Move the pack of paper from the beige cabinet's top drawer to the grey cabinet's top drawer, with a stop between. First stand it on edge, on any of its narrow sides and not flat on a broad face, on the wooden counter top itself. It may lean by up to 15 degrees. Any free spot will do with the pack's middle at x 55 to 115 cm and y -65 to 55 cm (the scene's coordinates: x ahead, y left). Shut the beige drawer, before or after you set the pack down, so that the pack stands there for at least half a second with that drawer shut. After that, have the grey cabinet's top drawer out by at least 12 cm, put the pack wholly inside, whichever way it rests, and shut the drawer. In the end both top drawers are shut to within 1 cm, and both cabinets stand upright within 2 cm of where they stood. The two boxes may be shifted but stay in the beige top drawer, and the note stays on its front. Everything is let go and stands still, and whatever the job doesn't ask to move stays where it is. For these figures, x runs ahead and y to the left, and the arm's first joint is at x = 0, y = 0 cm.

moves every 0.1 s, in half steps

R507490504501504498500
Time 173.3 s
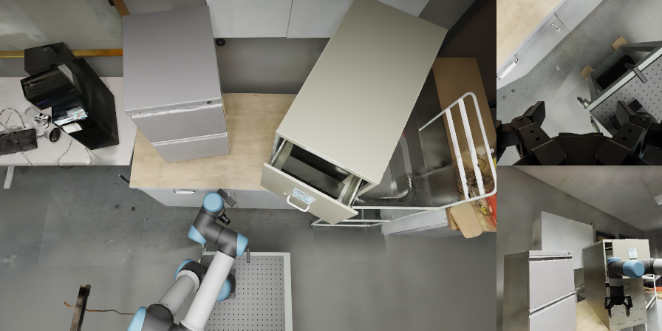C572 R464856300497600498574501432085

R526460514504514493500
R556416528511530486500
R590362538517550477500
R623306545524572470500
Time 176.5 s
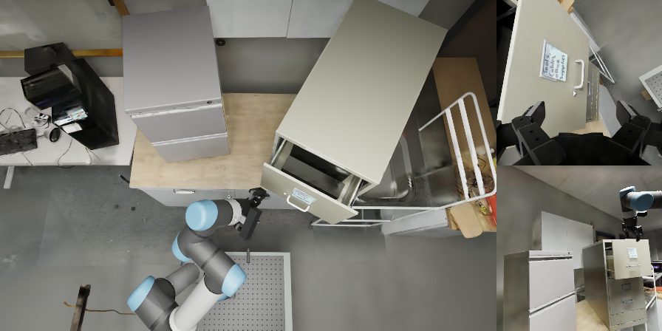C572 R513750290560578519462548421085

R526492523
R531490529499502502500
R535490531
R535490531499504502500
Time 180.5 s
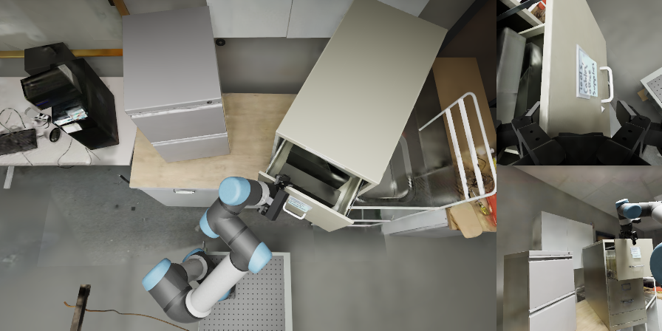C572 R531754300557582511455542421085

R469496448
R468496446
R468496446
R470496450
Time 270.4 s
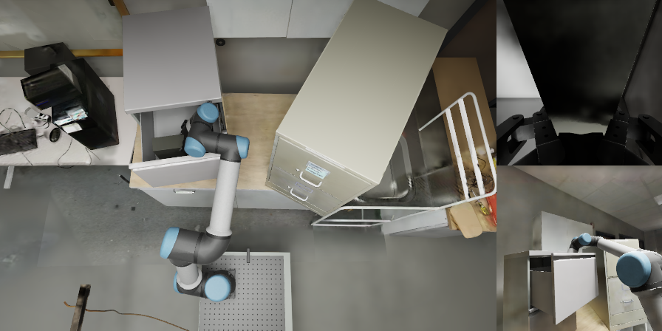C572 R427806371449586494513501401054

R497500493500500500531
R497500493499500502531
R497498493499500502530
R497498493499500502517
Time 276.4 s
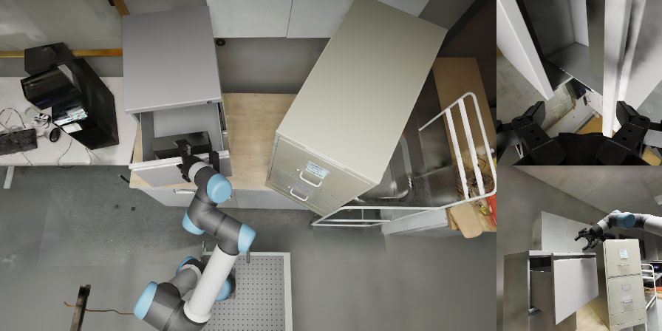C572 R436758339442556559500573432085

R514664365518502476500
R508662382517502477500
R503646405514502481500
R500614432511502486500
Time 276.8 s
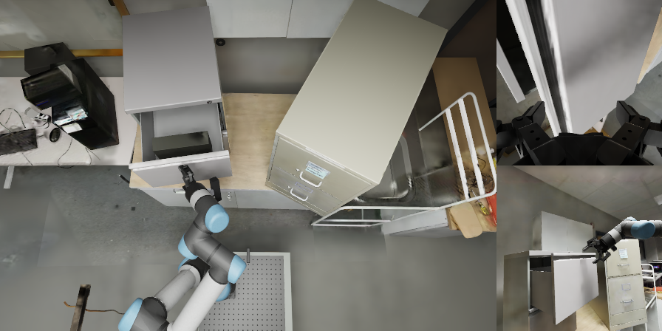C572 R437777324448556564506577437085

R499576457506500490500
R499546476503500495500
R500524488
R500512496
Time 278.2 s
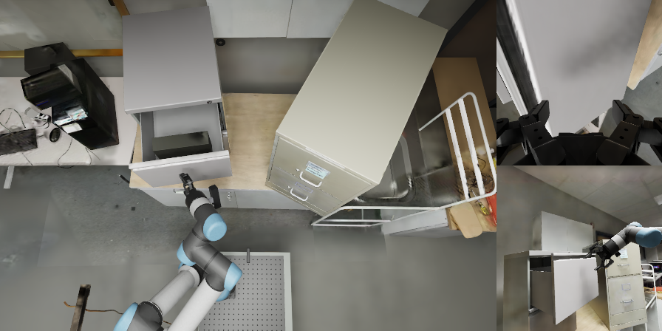C572 R437784321450556566509579439069

R497500550499500502460
R496502552499500502460
R496502554499500502460
R496502552500500500460
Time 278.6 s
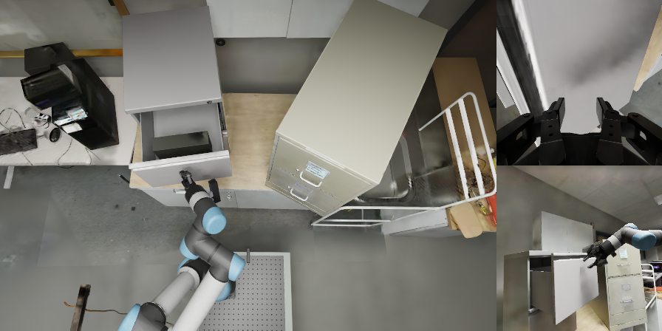C572 R436784327450556566508579439033

R496502547500500500461
R495500542500500500472
R497500538500500500486
R495500537500500500494
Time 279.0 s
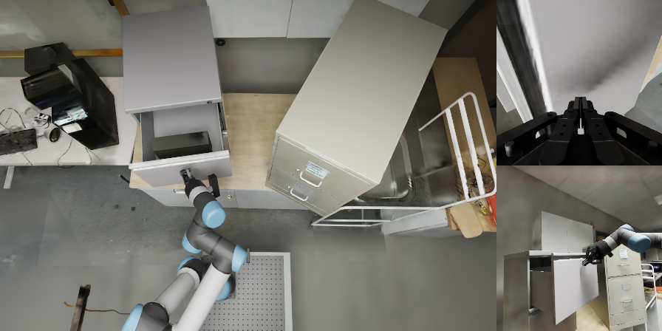C572 R435784331450556566508579439002

R496500540
R495500546
R495500549
R495498553
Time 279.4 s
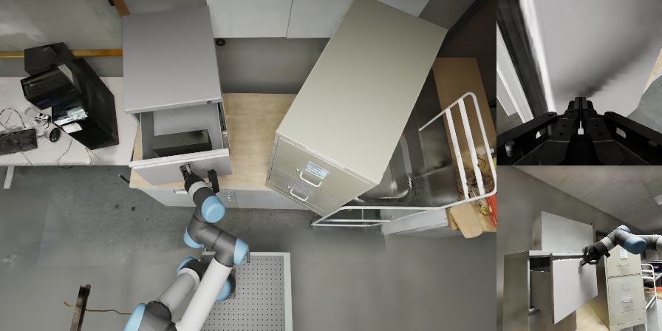C572 R435784336450556566508579439001

R494498555
R494498555
R494500555
R496500545
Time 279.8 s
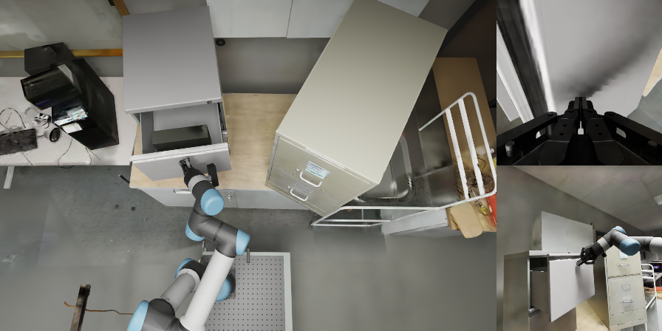C572 R434784342450556566508579439001

R496500545
R496498545
R495498549
R496498552
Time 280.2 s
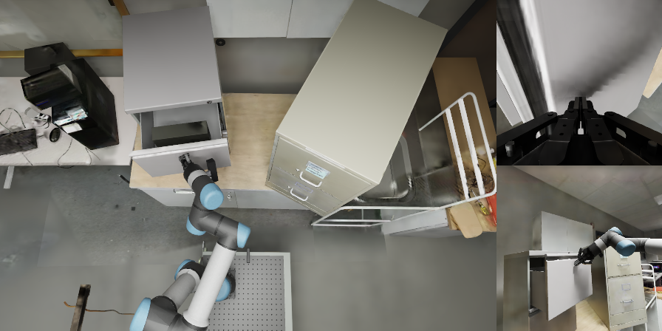C572 R433784346450556566508579439001

R495500553
R494500555
R494500555
R493500557
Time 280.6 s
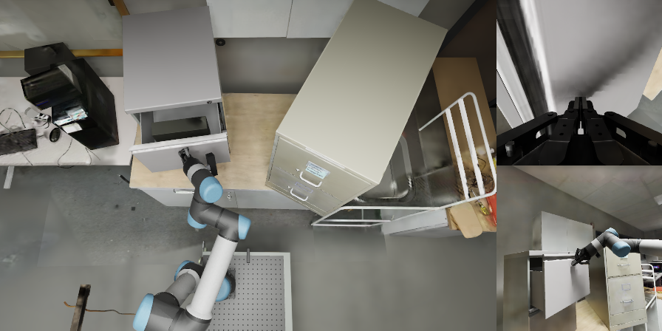C572 R432784352450556566508579439001

R493500557
R493500557
R493500557
R494500555
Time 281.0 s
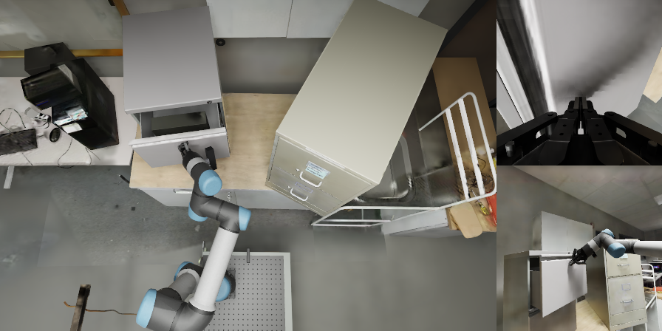C572 R432784358450556566508579439001

R494500555
R494500555
R493500557
R494500558
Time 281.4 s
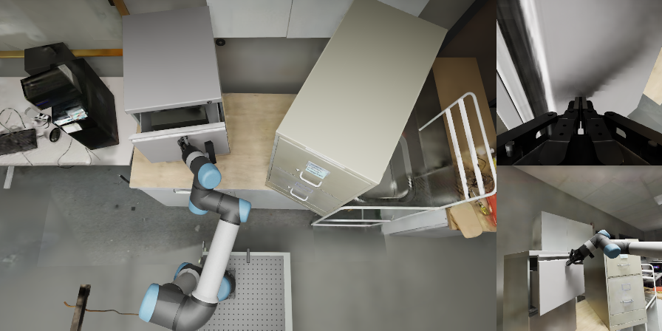C572 R431784364450556566508579439001

R494500558
R494500558
R493500557
R493500557
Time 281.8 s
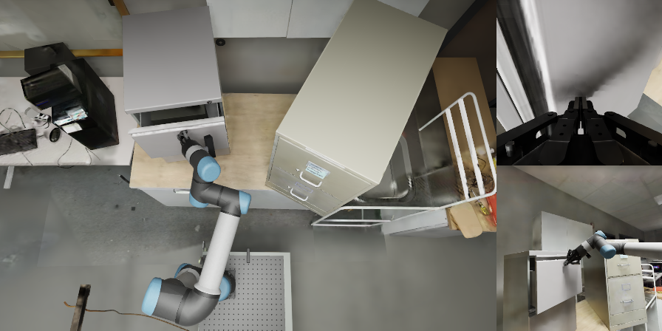C572 R430784370450556566508579439001

R493500557
R493500557
R493500557
R493500557
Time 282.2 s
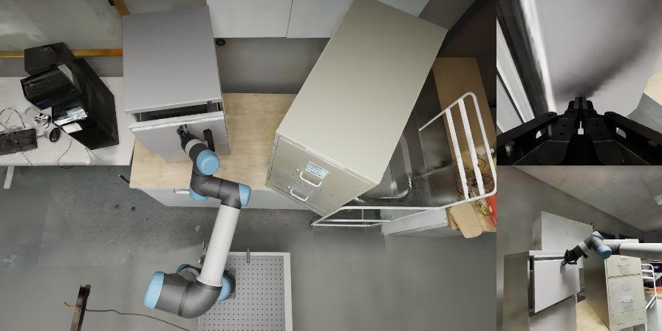C572 R429784376450556566508579439001

R493500557
R493500557
R493500557
R493500557
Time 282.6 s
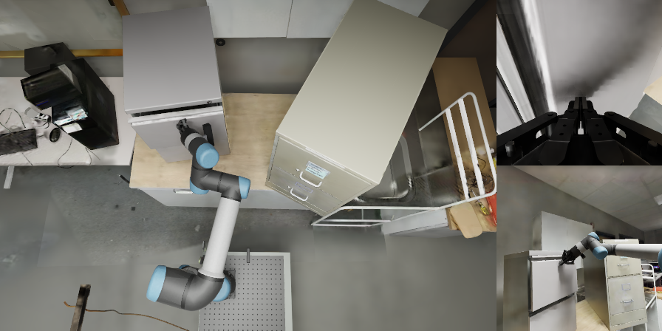C572 R428784382450556566508579439001

R493500552
R494502551
R494502543
R494502539
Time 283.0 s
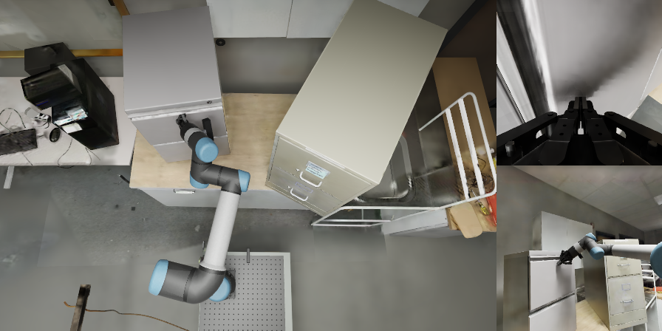C572 R428784387450556566508579439001

R497502531
R497502524
R498502518
R499502513
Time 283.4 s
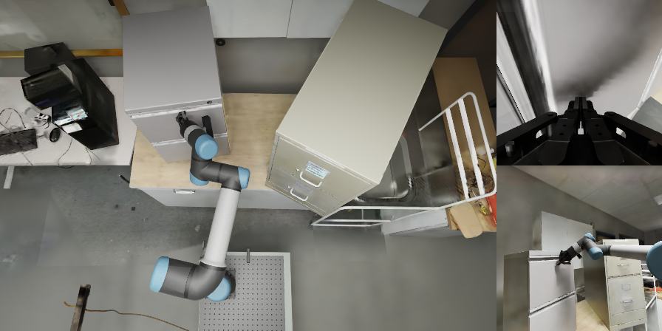C572 R427784389450556566508579439001

R500502500
R502502485
R504502474
R506500464
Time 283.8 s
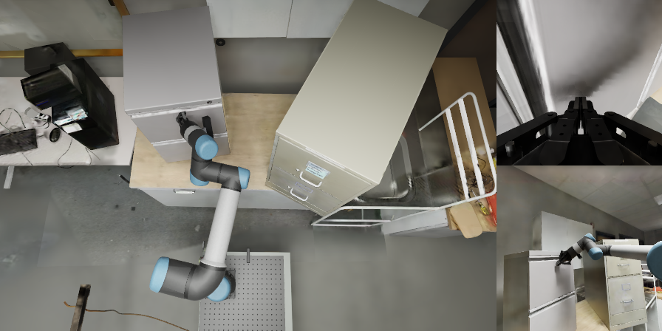C572 R428784389450556565508579439001

R506492457
R505486454
R505482454
R503480457
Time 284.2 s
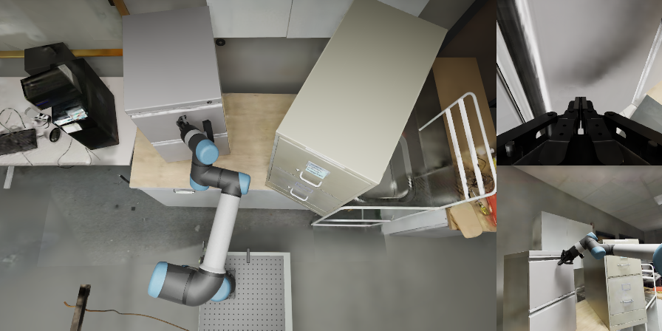C572 R428783384450556566508579439001

R504474460500500500540
R504468464500500500540
R502462466500500500540
R502458466500500500540
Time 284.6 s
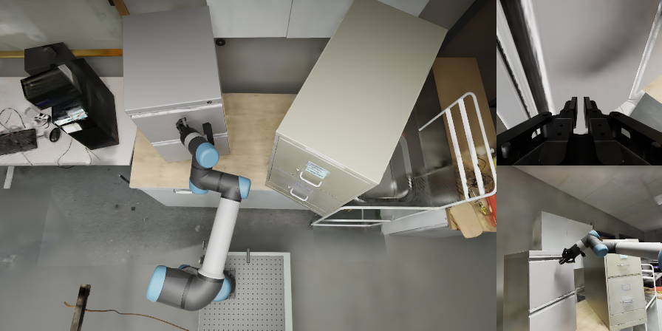C572 R429781380450557565508578438017

R502452466500500500540
R504450467500500500540
R504450467502500501540
R503458473503500499540
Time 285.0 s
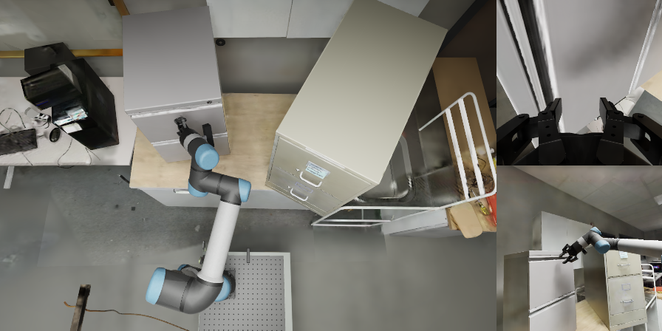C572 R429776377450557565508578438052

R501468479503500499539
R500478486503500499527
R499484490503500499514
R500488493500500500506
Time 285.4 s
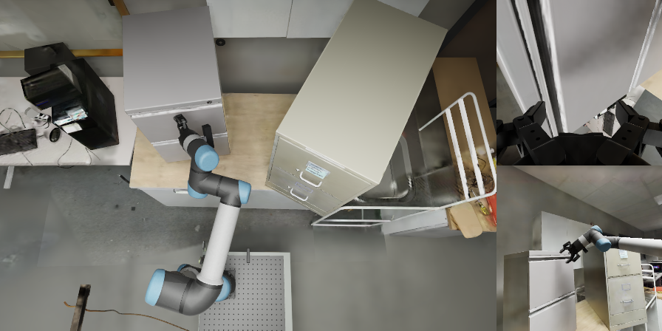C572 R430774375450557565508578438084

R499490494
R499492494
R499494497
R499496497
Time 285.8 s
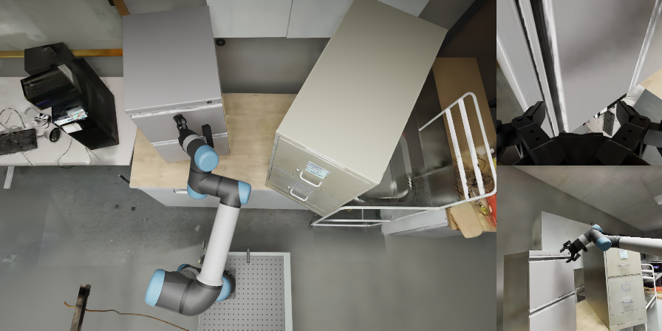C572 R429773375450557565508578438085

hold
hold
hold
hold
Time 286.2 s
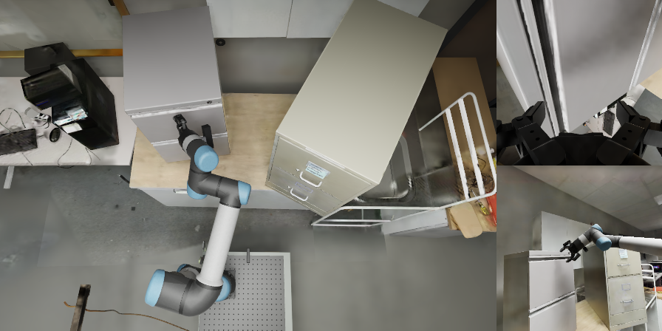C572 R429772374450557565508578438085

hold
hold
hold
hold
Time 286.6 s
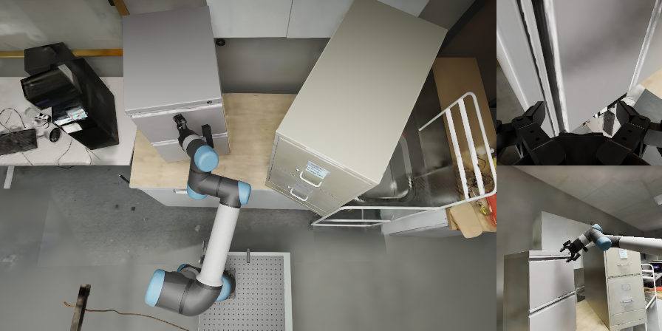C572 R429772374450557565508578438085

hold
hold
hold
hold
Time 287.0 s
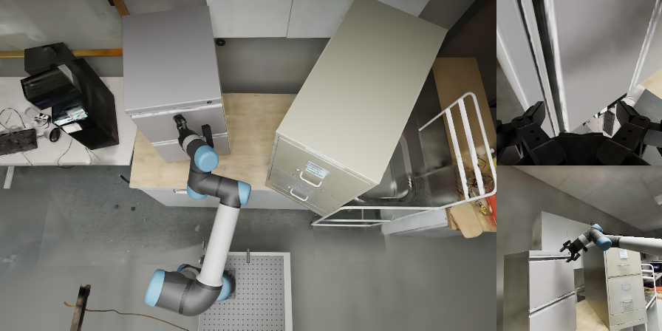C572 R429772374450557565508578438085

done
